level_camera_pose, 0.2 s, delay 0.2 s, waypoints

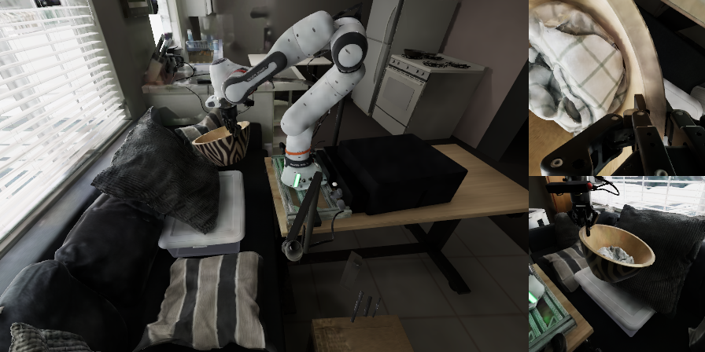R -140 538 1044, 10 99 9, 59 2 -81, 15. Camera 1078, 0 59 81, 100 0 0
R465635511510599509559502419015

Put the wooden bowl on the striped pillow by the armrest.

R462644526511598515546508412000
